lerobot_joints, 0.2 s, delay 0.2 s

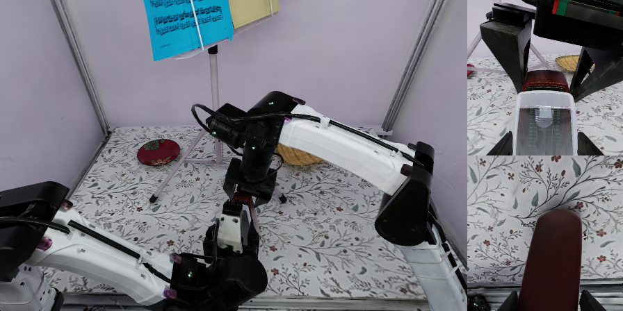R joints 59 129 136 -87 -2 71, 232 3 175, 7 17 -98, -20 -96 -18, 51. L joints -88 105 55 16 -75 -35, 178 16 158, 97 -18 -14, -18 -98 3, 55. Camera -177 10 653, 76 3 -65, 3 -100 -1
{"right_j1.pos": 59.1, "right_j2.pos": 128.6, "right_j3.pos": 136.2, "right_j4.pos": -87.0, "right_j5.pos": -2.2, "right_j6.pos": 70.9, "right_grip.pos": 56, "left_j1.pos": -87.5, "left_j2.pos": 104.8, "left_j3.pos": 54.8, "left_j4.pos": 16.3, "left_j5.pos": -74.6, "left_j6.pos": -34.5, "left_grip.pos": 60}

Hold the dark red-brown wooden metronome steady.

{"right_j1.pos": 59.1, "right_j2.pos": 128.6, "right_j3.pos": 136.2, "right_j4.pos": -87.0, "right_j5.pos": -2.1, "right_j6.pos": 70.9, "right_grip.pos": 51, "left_j1.pos": -87.5, "left_j2.pos": 104.9, "left_j3.pos": 54.6, "left_j4.pos": 15.7, "left_j5.pos": -74.4, "left_j6.pos": -34.4, "left_grip.pos": 57}
